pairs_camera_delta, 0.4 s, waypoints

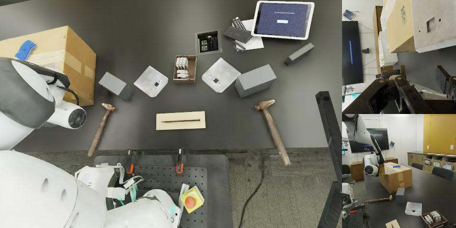R -589 -48 818, -81 -18 56, 48 35 80, 47. Camera 954, -20 -28 -94

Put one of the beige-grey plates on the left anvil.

position x=-4 y=+2 z=+8 rotation rx=-0.8 ry=+1.3 rz=+0.8 grip=-1
